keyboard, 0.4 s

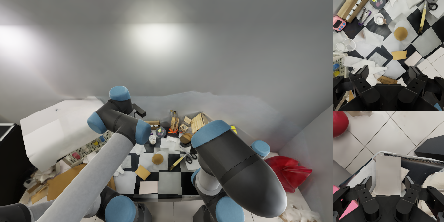R 441 924 345, 0 100 0, -72 1 -70, 71. L -190 661 433, 0 100 -3, 72 -3 -69, 85. Camera 962, -1 74 68, 100 1 0

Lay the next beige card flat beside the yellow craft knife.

R> f8
